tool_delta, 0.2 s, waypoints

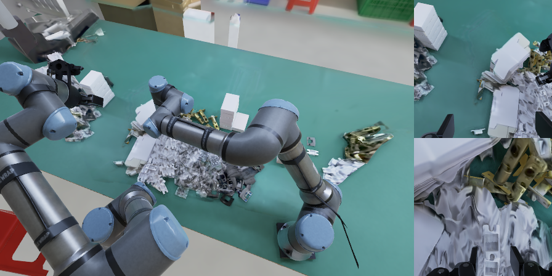R -210 944 655, -1 100 0, 97 0 26, 40. L -437 618 534, 4 87 49, 100 -1 -6, 88. Camera 1057, -1 85 53, 100 2 0

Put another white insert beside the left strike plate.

R500500503500500500501
